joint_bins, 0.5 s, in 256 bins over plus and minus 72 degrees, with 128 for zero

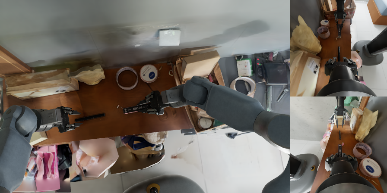R joints 30 51 -101 78 67 5 -33, 519 -66 27, 9 68 -73, 99 -12 1, 22. L joints -47 -63 122 -68 -69 -10 50, 547 162 59, -6 -44 -89, -99 12 0, 36. Camera 392 -51 1363, 12 -4 -99, -31 -95 0

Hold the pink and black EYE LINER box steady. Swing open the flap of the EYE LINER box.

122 126 132 123 126 135 125 49 128 127 128 128 129 130 127 90
